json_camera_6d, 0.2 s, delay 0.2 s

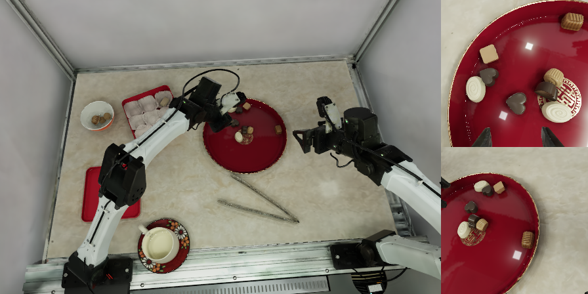R 263 -52 832, -44 -33 83, 89 -30 35, 90. L 26 -102 969, 55 3 84, 46 82 -33, 40. Camera 927, 0 -40 -92
{"right": {"position": [0.263, -0.052, 0.832], "rotation": [-0.137, -0.895, -0.425, 0.886, -0.303, 0.352], "gripper": 0.090}, "left": {"position": [0.026, -0.102, 0.969], "rotation": [0.700, -0.565, -0.437, 0.457, 0.825, -0.333], "gripper": 0.040}}

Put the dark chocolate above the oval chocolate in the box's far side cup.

{"right": {"position": [0.263, -0.052, 0.832], "rotation": [-0.137, -0.894, -0.426, 0.886, -0.303, 0.351], "gripper": 0.090}, "left": {"position": [0.040, -0.091, 1.008], "rotation": [0.741, -0.498, -0.451, 0.355, 0.860, -0.367], "gripper": 0.040}}
